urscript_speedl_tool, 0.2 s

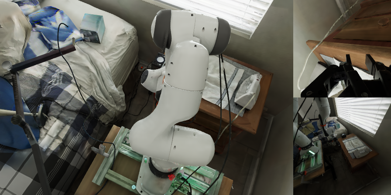R 249 1120 518, 74 66 -11, -44 60 67, 34. Camera 1433, 1 89 45, 100 -1 0

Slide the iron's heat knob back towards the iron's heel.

speedl(in_tool([-0.144, -0.043, 0.023, 0.16, 0.22, 0.45]), a=5)
rq_move(159)
